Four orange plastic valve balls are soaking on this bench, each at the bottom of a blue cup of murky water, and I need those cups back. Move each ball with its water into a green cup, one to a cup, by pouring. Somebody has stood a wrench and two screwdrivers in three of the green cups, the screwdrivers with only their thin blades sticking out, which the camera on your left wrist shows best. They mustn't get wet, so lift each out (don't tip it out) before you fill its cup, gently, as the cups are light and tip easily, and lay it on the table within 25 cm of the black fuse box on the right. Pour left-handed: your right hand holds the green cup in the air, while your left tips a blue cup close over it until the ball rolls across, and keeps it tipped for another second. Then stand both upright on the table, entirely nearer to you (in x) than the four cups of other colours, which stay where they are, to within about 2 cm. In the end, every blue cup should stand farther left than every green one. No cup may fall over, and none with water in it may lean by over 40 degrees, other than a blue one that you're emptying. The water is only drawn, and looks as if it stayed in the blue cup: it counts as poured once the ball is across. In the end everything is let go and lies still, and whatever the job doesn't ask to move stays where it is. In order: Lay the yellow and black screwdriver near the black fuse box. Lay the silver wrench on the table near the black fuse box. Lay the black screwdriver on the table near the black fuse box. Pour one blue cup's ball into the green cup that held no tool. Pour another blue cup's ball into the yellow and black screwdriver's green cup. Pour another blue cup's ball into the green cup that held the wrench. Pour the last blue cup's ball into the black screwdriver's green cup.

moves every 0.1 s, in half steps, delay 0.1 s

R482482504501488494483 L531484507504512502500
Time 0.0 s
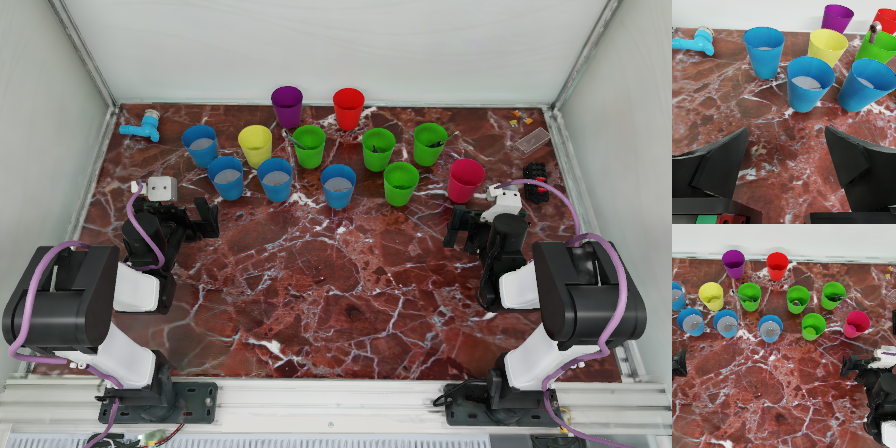C559 R577721387500537593400492503091 L431709390511519598599488491090

R465462507499476488483 L560468512508524504500
R444412526511460481475 L603438521515540506500
R424358552526448477486 L633404533523554510500
R404336575539442475480 L638376544533558510500
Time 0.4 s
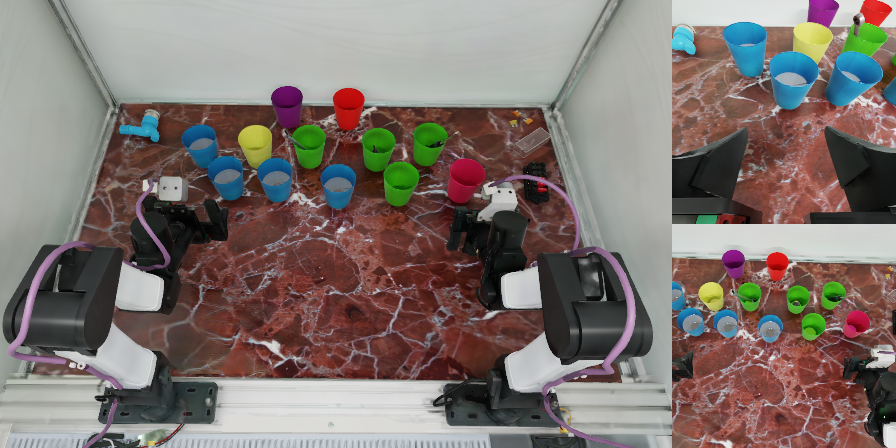C559 R575720386496540591400495498071 L436710390517521596598488485090

R392348579540442474488 L634370542535558509500
R373396581537442473486 L605402530527544509500
R361428588537442473493 L580426518521534507500
R352470593535442473495 L550452509515522506500
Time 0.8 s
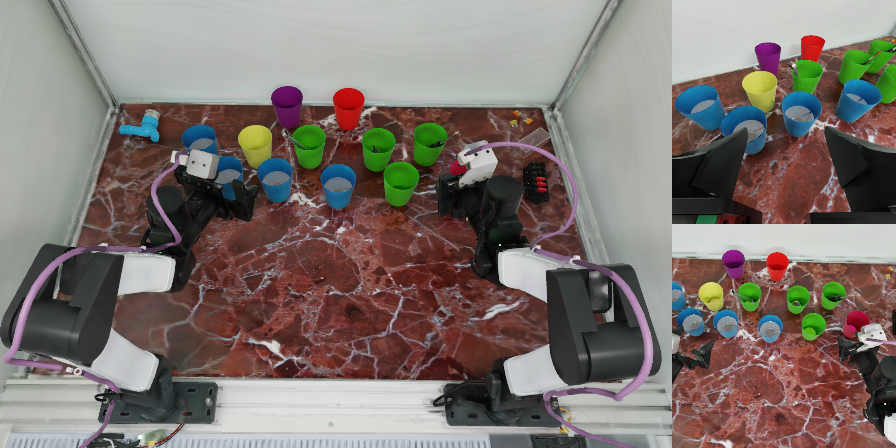C559 R558697399472523593406511469048 L457694397542508590591495458090

R350484594536442474500 L531466507511516504500
R367482586535450480500 L521472507508512504500
R383476578535456486500 L516470508510510503500
R422464553529470492500 L515470509510508503500
